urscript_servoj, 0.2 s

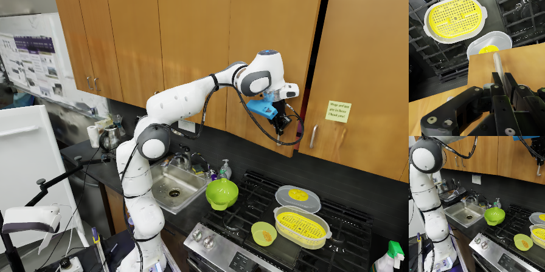R joints -3 -4 -16 -80 4 96 -13, 561 -183 753, 34 -3 -94, 11 99 1, 11. Camera -210 -722 1145, 52 74 -42, 82 -58 0
servoj([-0.0605, -0.0655, -0.2796, -1.4043, 0.0699, 1.6800, -0.2319])
rq_move(223)

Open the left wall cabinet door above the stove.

servoj([-0.0629, -0.2942, -0.2311, -1.6626, -0.0459, 1.7613, -0.0430])
rq_move(254)
